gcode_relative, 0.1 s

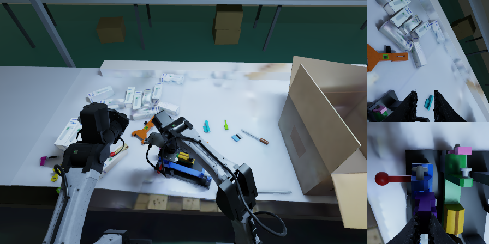R 334 78 166, 17 21 -96, 95 -29 10, 9. L 366 230 361, 88 0 -48, 41 -53 74, 18. Camera -53 -8 872, 62 3 -78, 4 -100 -1

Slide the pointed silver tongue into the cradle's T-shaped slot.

T1 G91 G1 X0.0 Y0.0 Z0.0 A0.0 B0.2 C0.0 S0.0
T2 G91 G1 X0.0 Y0.0 Z0.0 A0.0 B0.0 C0.0 S17.8
